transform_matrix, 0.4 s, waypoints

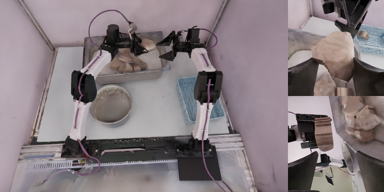R 517 -130 234, 33 90 -28, -15 -24 -96, 83. L 537 -43 240, 19 -98 -10, -96 -21 19, 64. Camera -158 -29 966, 46 -1 -89, -1 -100 1
right matrix: 0.933 -0.150 0.328 0.517 -0.356 -0.245 0.902 -0.130 -0.055 -0.958 -0.282 0.234; gripper: 0.083
left matrix: 0.203 -0.960 0.194 0.537 -0.060 -0.210 -0.976 -0.043 0.977 0.186 -0.100 0.240; gripper: 0.064

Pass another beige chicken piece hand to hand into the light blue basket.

right matrix: 0.954 -0.174 0.244 0.515 -0.272 -0.157 0.949 -0.119 -0.127 -0.972 -0.197 0.253; gripper: 0.084
left matrix: 0.198 -0.971 0.133 0.534 -0.054 -0.146 -0.988 -0.048 0.979 0.188 -0.081 0.232; gripper: 0.053
